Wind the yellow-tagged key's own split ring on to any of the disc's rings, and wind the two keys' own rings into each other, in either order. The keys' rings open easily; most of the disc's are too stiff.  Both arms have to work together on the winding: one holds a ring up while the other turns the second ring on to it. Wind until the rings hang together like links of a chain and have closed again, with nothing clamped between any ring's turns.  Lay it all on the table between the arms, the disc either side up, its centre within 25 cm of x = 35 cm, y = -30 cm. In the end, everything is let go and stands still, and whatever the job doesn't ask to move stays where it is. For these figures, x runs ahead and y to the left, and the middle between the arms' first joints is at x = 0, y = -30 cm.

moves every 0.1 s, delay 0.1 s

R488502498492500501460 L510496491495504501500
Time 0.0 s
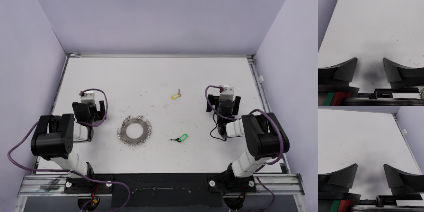C559 R578719393520538590598488483085 L414726385487543589599506511086

R475504496485500503460 L520492481490508502500
R465502495479500504460 L529487473487512503500
R459496496478501505471 L533483470486515503500
R462499491475503505476 L534490467482515503500
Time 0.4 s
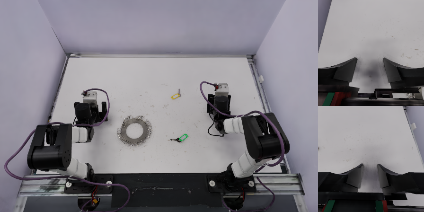C559 R571721393516551585599488488037 L419723380492548587600508505086

R466507485472505504488 L533497465478515503500
R467511481470505503500 L535495466478516504500
R468516479469505502500 L534490466479516504500
R467517477468504502500 L533491465480516504500
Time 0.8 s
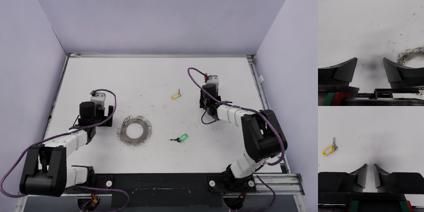C559 R557720394512571570599492491019 L430720370504564577599510486086

R466515477468503503500 L532493464480515504500
R463511477469502504500 L531497463480515503500
R462510477469502504500 L531499463481515503500
R461509475468502504500 L530498465482514503500
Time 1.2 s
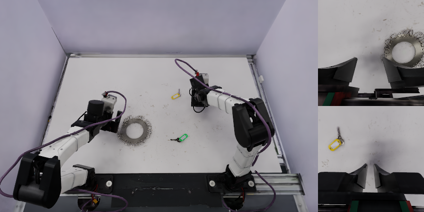C559 R547722393510585551599494492019 L439719361512576564595510471086

R460509474468501504500 L531497466483514503500
R473506475476501502500 L522495477488509502500
R476505474477501502500 L520497479488508501500
R479502475479501501500 L517498480488506501500
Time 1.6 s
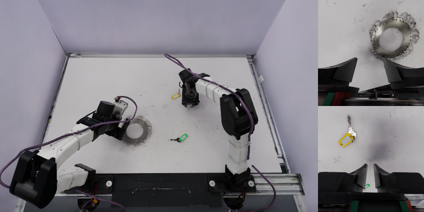C559 R536725391505595529600497493019 L447719353517585551590508457086

R475500483480501502500 L520497481489507501500
R481501484485501501500 L517495486492505500500
R484501481485500500500 L514495488493504499500
R487499481486500500500 L512495490494503499500
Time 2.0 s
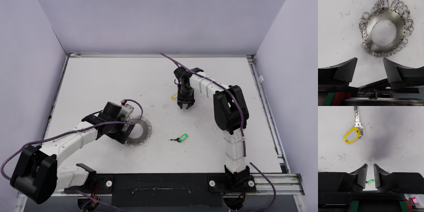C559 R530726389502599515600499493019 L451720347517589541586506450086

R485498487488500500500 L514494491494504499500
R486499487489500500500 L514494492495504499500
R488500485489500500500 L513494493495504499500
R489499485490500499500 L512494493495503499500
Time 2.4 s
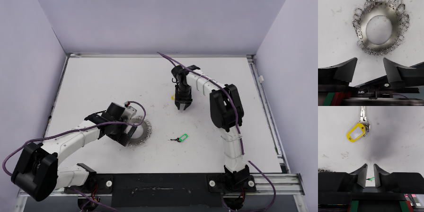C559 R527726388500600507600500493019 L453720344518591536584505447086

R488499487490500499500 L512494493495503499500
R489498488491500499500 L511493494496503498500
R492498488493500499500 L509493496497502498500
R496498487494500499500 L507493498498501498500
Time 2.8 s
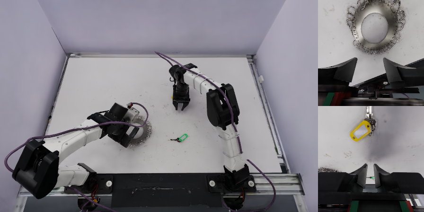C559 R524727388499600501600501493019 L455720342518593532583503444086

R497497489496500499500 L507493499
R497497490496500498500 L507493500
R497498491497500498500 L506493500
R497498493497500498500 L505494501
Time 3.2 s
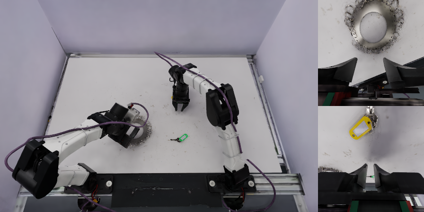C559 R524726386500600499600500493019 L456719342519593531582502443086

R498499495 L503497500
hold
hold
hold
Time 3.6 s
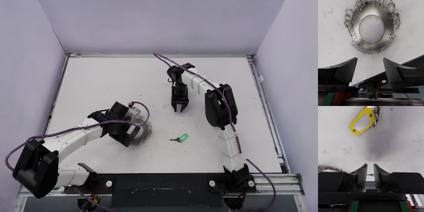C559 R523726385501600497600499493019 L457718342520593531582501443086

R501501502
R500501502
R500500502
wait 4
R504497513501499508494
R507495525501498516494
R509492535501496522500
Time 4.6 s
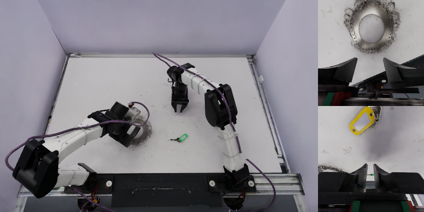C559 R523725385497600495600502493014 L457718342520593531582501443086

R512491543501496526500
R510492543501494528500
R505493538501492528500
R500495523500492522500
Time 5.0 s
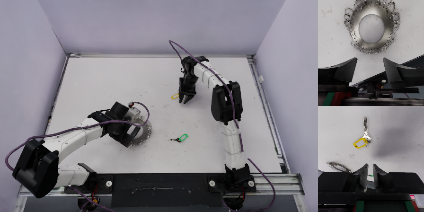C559 R529723400475597498596525492014 L457718342520593531582501443086

R499493517500492520500
R498491513499492519500
R500490515500493519500
R502493512499495516500
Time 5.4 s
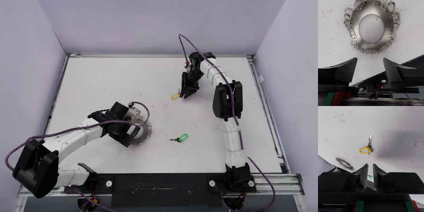C559 R529722407459591498591541498014 L457718342520593531582501443086

R502498507498496511500
R497501504498496507500
R494502503499497505500
R494502499499497504500
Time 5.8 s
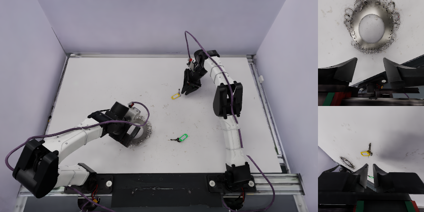C559 R531722411454589498589546498014 L457718342520593531582501443086

R494501499499497504500
R493501501500497504500
R492503503500497504500
R492504502499497503500
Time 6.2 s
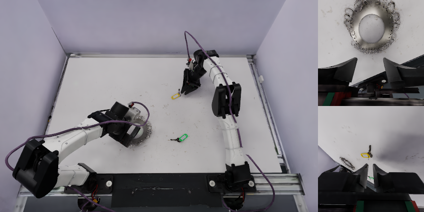C559 R530724412453588497588547498014 L457718342520593531582501443086

R493502500499497503500
R493500497499497503500
R494498493499497503500
R494497495499497503500
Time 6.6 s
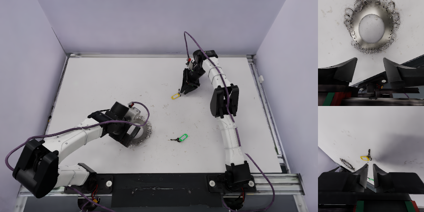C559 R530725413453588497588547498014 L457718342520593531582501443086

R494497495500497503500
R493494497501497503500
R494496497501498503500
R495494499501498503500
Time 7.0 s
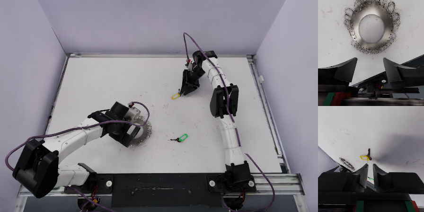C559 R529726412453588495588547498014 L457718342520593531582501443086

R498494500
R499489504503500502500
R500490504503500501500
R501491504503501500500
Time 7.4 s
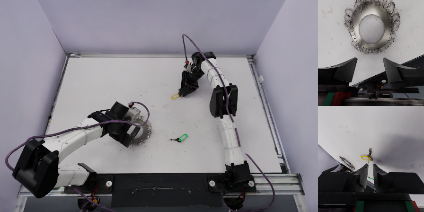C559 R528727411451587493587549499014 L457718342520593531582501443086

R501491504
R501492504
R502497502
R502503500
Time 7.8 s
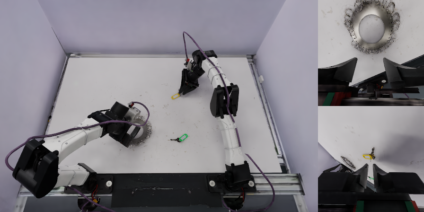C559 R528724412450587496587550501014 L457718342520593531582501443086

R502506499
R502506499
R502505499
R502505499
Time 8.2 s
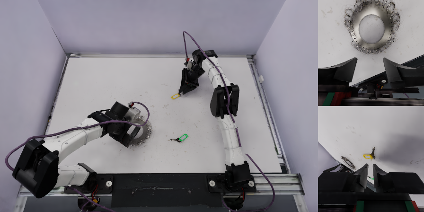C559 R528723412450587496587550501014 L457718342520593531582501443086

R502505499
R502505499
R502505499
R502504499
R502504500
R501504499
R501503500
R500506499
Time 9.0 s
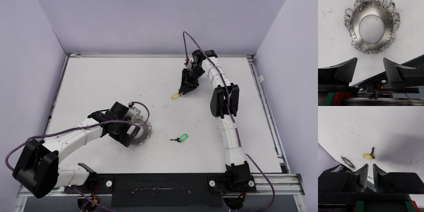C559 R528724412451587496587549500014 L457718342520593531582501443086

R498507500
R497509500
R495508501
R494509501
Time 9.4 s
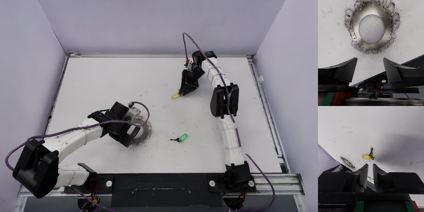C559 R528725411451587495587549499014 L457718342520593531582501443086

R493509501
R493506501
R493502502
R493501500
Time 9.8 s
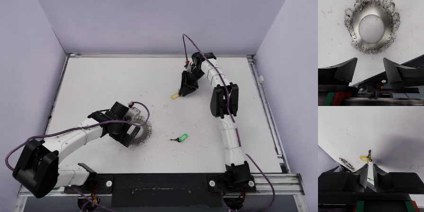C559 R528728412451587495587549498014 L457718342520593531582501443086

R493501499
R494501499
R494500499
R494500499
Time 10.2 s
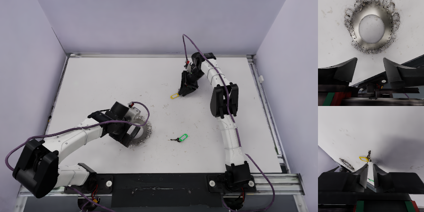C559 R528728412451587495587549499014 L457718342520593531582501443086

R496500500
R498500500
hold
hold
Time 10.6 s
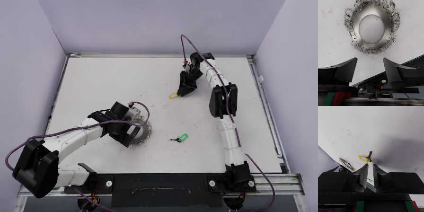C559 R526728412451587495587549500014 L457718342520593531582501443086

hold
R502497501
R504495501
R505493501
R506490501
R504490501
R501492500500502500500
R499495499499503500500
R497495499499504500500
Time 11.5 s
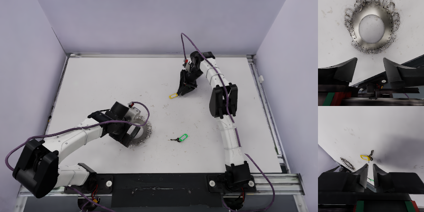C559 R526727412451587496587549499014 L457718342520593531582501443086

R497493500500503500500
R497491501
R498489502
R498489501
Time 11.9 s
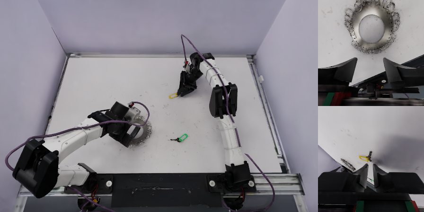C559 R526728411451587495587549496014 L457718342520593531582501443086

R498488501
R498488501
R498488501
R499489501
